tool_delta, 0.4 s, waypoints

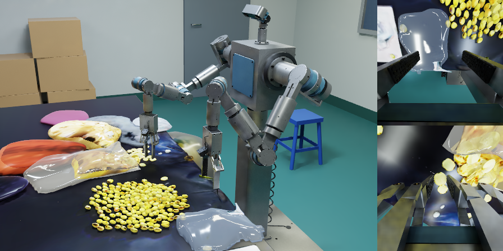R -194 822 1820, 0 100 -1, -90 0 43, 31. L 79 710 1320, -2 100 0, -36 -1 93, 93. Camera 870, 0 34 94, 100 0 0

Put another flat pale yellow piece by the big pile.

R503496489500500509495 L498497501500500500500
